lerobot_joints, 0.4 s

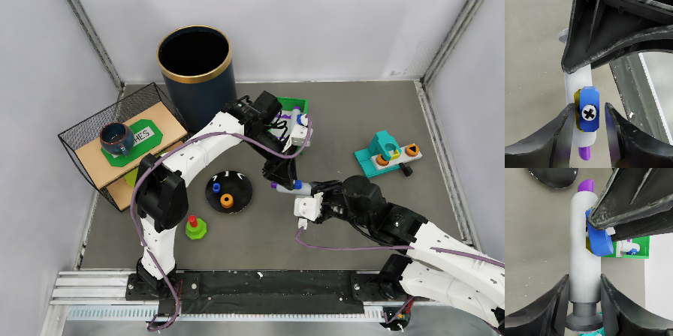R joints 50 46 33 -15 -3 -55, 207 -95 183, 52 71 -48, 72 -6 69, 32. L joints -40 112 103 -65 61 48, 227 -47 206, -46 -76 -46, -88 31 37, 34. Camera -157 31 965, 48 3 -87, 1 -100 -3
{"right_j1.pos": 49.7, "right_j2.pos": 46.2, "right_j3.pos": 33.3, "right_j4.pos": -15.5, "right_j5.pos": -2.9, "right_j6.pos": -55.0, "right_grip.pos": 36, "left_j1.pos": -39.7, "left_j2.pos": 112.2, "left_j3.pos": 102.6, "left_j4.pos": -64.9, "left_j5.pos": 61.3, "left_j6.pos": 48.0, "left_grip.pos": 39}

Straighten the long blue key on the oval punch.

{"right_j1.pos": 50.0, "right_j2.pos": 46.3, "right_j3.pos": 33.3, "right_j4.pos": -15.4, "right_j5.pos": -2.4, "right_j6.pos": -54.7, "right_grip.pos": 0, "left_j1.pos": -39.7, "left_j2.pos": 112.2, "left_j3.pos": 102.4, "left_j4.pos": -64.8, "left_j5.pos": 61.3, "left_j6.pos": 48.0, "left_grip.pos": 0}
